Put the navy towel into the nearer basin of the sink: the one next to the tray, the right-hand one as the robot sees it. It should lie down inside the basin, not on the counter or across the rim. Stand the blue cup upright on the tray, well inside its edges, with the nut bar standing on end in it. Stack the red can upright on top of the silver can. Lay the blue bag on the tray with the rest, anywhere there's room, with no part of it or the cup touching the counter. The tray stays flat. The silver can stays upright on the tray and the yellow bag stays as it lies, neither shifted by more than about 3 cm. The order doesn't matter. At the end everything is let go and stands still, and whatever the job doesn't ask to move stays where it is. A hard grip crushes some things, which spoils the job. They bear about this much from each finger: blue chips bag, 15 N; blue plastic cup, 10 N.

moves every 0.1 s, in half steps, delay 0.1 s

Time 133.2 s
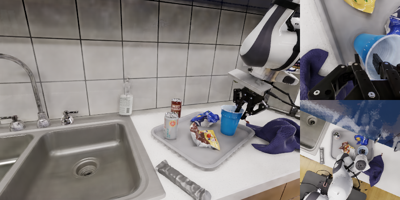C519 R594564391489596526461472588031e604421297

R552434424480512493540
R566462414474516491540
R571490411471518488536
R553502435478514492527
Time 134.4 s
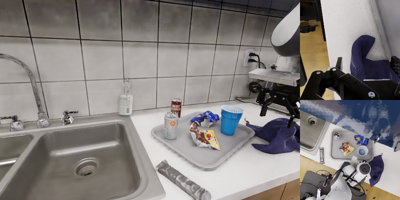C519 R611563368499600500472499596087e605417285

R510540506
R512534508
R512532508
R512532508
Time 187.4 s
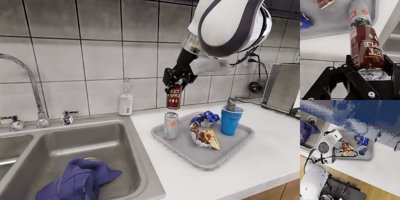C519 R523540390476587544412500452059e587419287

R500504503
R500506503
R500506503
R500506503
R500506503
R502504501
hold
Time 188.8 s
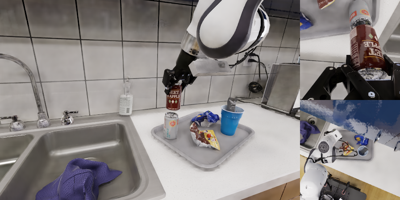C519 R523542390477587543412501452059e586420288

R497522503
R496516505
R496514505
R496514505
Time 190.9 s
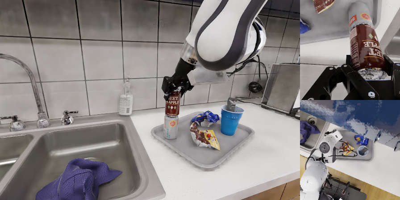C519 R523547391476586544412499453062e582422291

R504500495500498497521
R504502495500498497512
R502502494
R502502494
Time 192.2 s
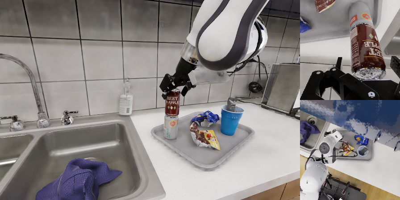C519 R523546390476586544412501452087e584421290

R535402422
R535412414497504503500
R531430421496506505500
R526454436496506505500
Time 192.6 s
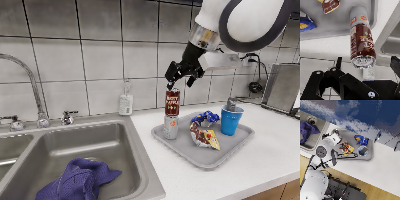C519 R527535382477586545413502450087e594416280

R519472453497504503500
R514482465
R511486475
R508486481
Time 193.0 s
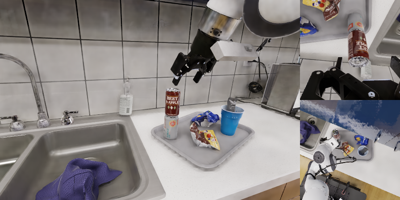C519 R530530374476587543413501450087e604414273

R507486485
R509484487
R510484488502506501500
R509488492502506501500
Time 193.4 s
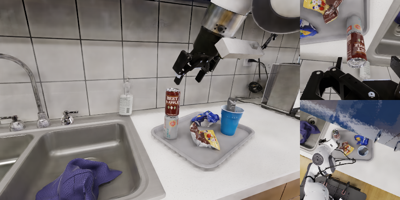C519 R531529372476587543413500450087e607414271

R505490497
R504494501
R502494504
R503496505
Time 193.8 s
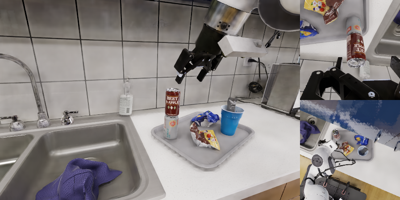C519 R531528370475587543413500450087e608414269

R503496505
R503496505
R502496504
R499498504
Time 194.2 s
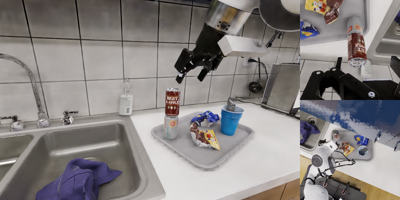C519 R532528370476587544412500452087e608414268

hold
hold
hold
hold
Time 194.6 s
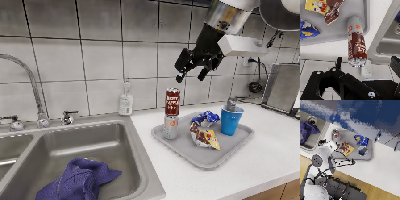C519 R532528371476586544412500453087e608414268

hold
hold
hold
hold
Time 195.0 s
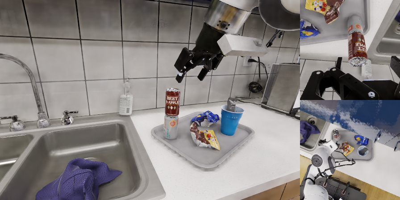C519 R532527371476586544412500453087e608414268

hold
hold
hold
hold
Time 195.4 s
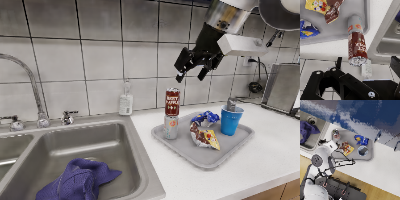C519 R532527371476586544412500453087e608414268

hold
hold
hold
hold
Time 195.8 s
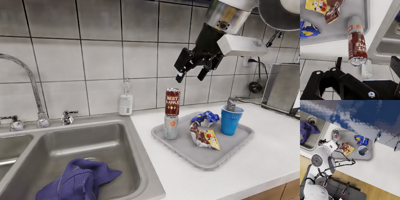C519 R532527371476586544412500453087e608414268

done
